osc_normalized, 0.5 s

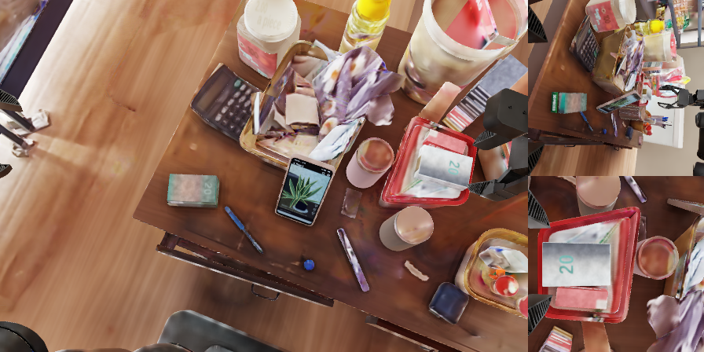R 520 -264 166, -2 28 -96, 100 10 0, 68. L 291 418 205, 32 -88 -34, -94 -35 0, 94. Camera 195 -18 851, 26 10 -96, 36 -93 0

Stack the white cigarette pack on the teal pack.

[0.017, -0.032, -0.075, 0.001, 0.002, -0.006, -0.47, 0.000, 0.000, 0.000, 0.000, 0.000, 0.000, -1.00]
